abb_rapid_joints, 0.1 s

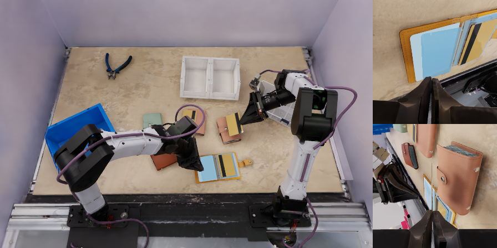R joints -6 126 90 -74 -59 -26, 331 -199 81, -9 87 -49, 9 -48 -87, 0. L joints -53 99 55 -19 15 -66, 163 -39 43, 5 -51 -86, 15 -85 51, 0. Camera -162 10 959, 48 0 -88, 0 -100 0
T_ROB_R: MoveAbsJ [-6.2,126.1,89.9,-73.7,-58.9,-25.8], vmax, fine, tool0;
T_ROB_R: g_MoveTo 0.2;
T_ROB_L: MoveAbsJ [-52.8,98.7,55.0,-18.8,14.9,-65.7], vmax, fine, tool0;
T_ROB_L: g_MoveTo 0.0;

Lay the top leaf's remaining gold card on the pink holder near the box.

T_ROB_R: MoveAbsJ [-6.2,126.6,91.0,-77.5,-56.4,-26.8], vmax, fine, tool0;
T_ROB_R: g_MoveTo 0.0;
T_ROB_L: MoveAbsJ [-55.1,105.5,71.2,-31.2,11.3,-65.3], vmax, fine, tool0;
